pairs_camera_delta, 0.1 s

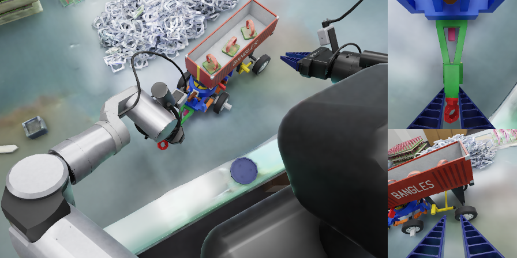R 275 -219 887, -69 -40 61, 72 -49 49, 26. L -73 15 903, 13 14 98, 85 49 -18, 22. Camera 918, 0 -35 -94

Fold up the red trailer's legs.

R: rotation rx=+0.1 ry=+0.0 rz=+0.0 grip=-1 | L: position x=+20 y=+23 z=-10 rotation rx=+0.2 ry=-1.9 rz=-6.3 grip=-22
